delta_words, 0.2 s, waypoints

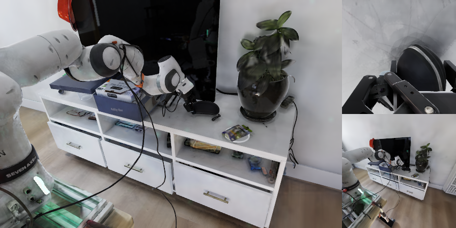R 86 672 1101, 41 90 14, 22 -25 94, 68. Camera 700, -4 54 84, 100 7 0

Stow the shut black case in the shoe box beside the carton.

R left 2 up 15 near 4 tipaway 0 close 40
